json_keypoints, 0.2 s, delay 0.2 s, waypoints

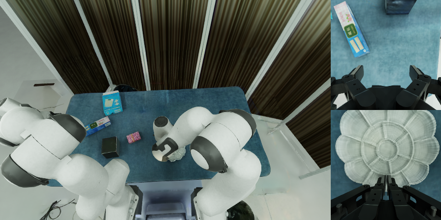R 299 24 48, 0 -1 -100, -100 1 0, 4. L 292 621 210, 2 -26 -96, -99 -16 3, 85. Camera -120 -21 1119, 55 3 -84, 3 -100 -2
{"right": {"points": [299.5, 25.3, 167.6, 311.1, 24.2, 47.5, 287.0, 24.4, 47.6]}, "left": {"points": [289.8, 653.2, 326.0, 240.2, 613.2, 211.6, 343.7, 629.7, 209.0]}}

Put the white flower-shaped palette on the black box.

{"right": {"points": [298.2, 75.3, 215.7, 308.3, 75.0, 95.7, 288.3, 75.0, 95.7]}, "left": {"points": [290.3, 651.7, 326.9, 240.9, 612.5, 212.1, 344.5, 629.1, 209.8]}}
